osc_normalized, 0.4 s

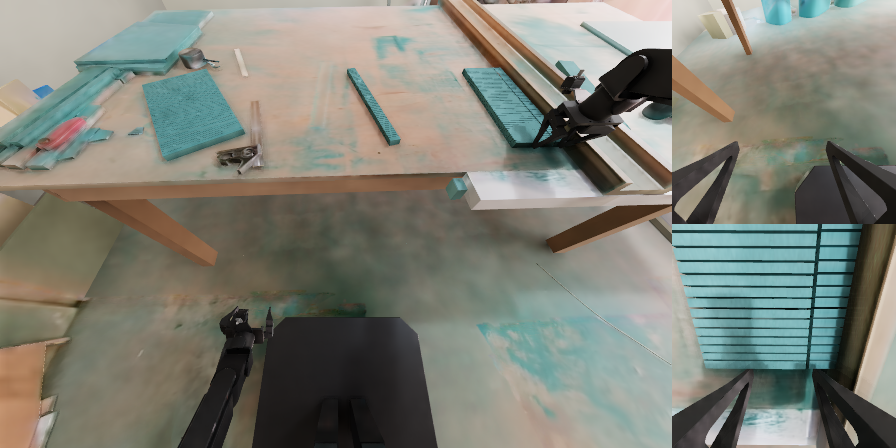R 650 -513 21, 14 1 -99, 3 -100 -1, 65. L 303 298 -350, 84 8 -53, 0 -99 -15, 100. Base. Camera 220 25 362, 50 0 -87, 0 -100 0

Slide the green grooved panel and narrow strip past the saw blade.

[0.000, 0.000, 0.000, 0.000, 0.000, 0.000, -0.31, 0.000, 0.000, 0.000, 0.000, 0.000, 0.000, -0.99, 0.122, 0.000, 0.000]
